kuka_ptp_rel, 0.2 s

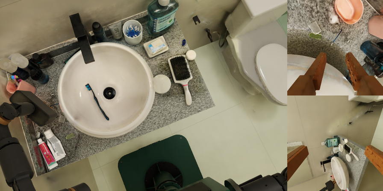R joints 156 12 106 146 109 -88 -33, 184 -492 296, 92 1 -38, -38 0 -92, 72. L joints 147 -115 120 67 132 -60 81, 562 322 133, 15 -6 -99, 87 47 11, 25. Camera 314 16 1122, 15 -6 -99, -37 -93 0

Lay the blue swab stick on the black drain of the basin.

L: PTP_REL {A1 6.52, A2 3.73, A3 -0.68, A4 -10.34, A5 4.02, A6 -5.81, A7 10.23}
L: GRIP(24.6)
